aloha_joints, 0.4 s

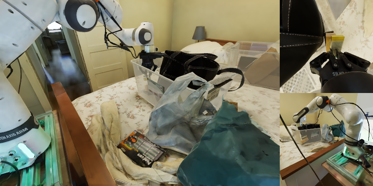R joints 10 55 11 -69 -16 116 -38, 708 189 140, -6 -12 -99, -89 45 0, 15. Camera 203 -547 534, 44 75 -50, 85 -52 -4
[0.168, 0.955, 0.188, -1.206, -0.272, 2.017, -0.671, 0.17]

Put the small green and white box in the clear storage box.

[0.167, 1.008, 0.192, -1.188, -0.272, 2.079, -0.687, 0.17]
